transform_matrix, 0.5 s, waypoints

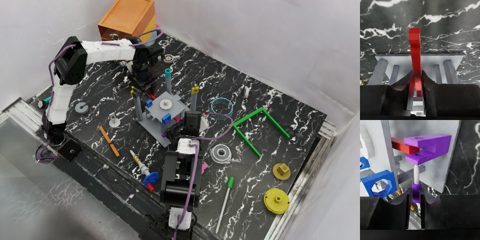R 277 -44 71, 36 63 -68, -11 -70 -71, 15. L 372 133 67, 1 0 -100, 99 -16 1, 10. Camera -167 -423 1105, 42 31 -85, 60 -80 1
right matrix: 0.926 -0.113 0.360 0.277 -0.332 -0.699 0.633 -0.044 0.180 -0.706 -0.685 0.071; gripper: 0.015
left matrix: 0.161 0.987 0.009 0.372 0.987 -0.161 -0.001 0.133 0.000 0.009 -1.000 0.067; gripper: 0.010

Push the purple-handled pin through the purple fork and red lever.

right matrix: 0.926 -0.114 0.360 0.277 -0.332 -0.699 0.633 -0.044 0.179 -0.706 -0.685 0.071; gripper: 0.000
left matrix: 0.168 0.986 0.018 0.371 0.986 -0.168 -0.004 0.123 0.000 0.019 -1.000 0.067; gripper: 0.000
